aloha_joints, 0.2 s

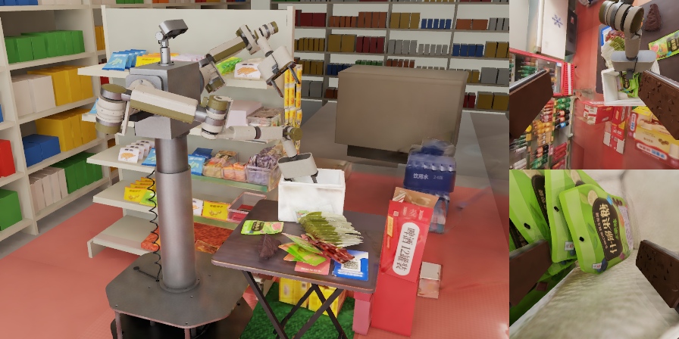R joints -17 111 -35 70 56 -31, 561 161 135, 29 30 -91, 95 -5 29, 84. L joints 145 -28 118 -98 -67 -148, 450 226 556, 61 -40 -68, -76 -7 -64, 83. Camera 990 -1678 909, -32 88 -34, 94 34 0
[2.534, -0.494, 2.066, -1.714, -1.167, -2.579, 0.99, -0.300, 1.930, -0.614, 1.221, 0.985, -0.534, 1.00]

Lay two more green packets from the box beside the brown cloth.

[2.539, -0.500, 2.064, -1.708, -1.166, -2.582, 1.00, -0.298, 1.877, -0.717, 1.143, 0.946, -0.449, 1.00]
